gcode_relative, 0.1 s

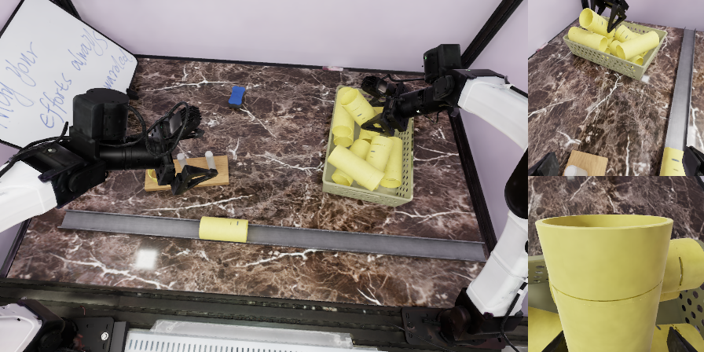R 486 -286 110, 32 60 -74, 92 -38 8, 70. L 310 103 219, 27 -84 -47, -95 -32 1, 90. Camera 0 5 724, 45 -3 -89, -2 -100 2

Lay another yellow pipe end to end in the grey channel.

T1 G91 G1 X-0.6 Y0.3 Z-0.9 A0.1 B0.2 C0.1 S70.8
T2 G91 G1 X0.0 Y0.0 Z0.0 A0.0 B0.0 C0.0 S90.8
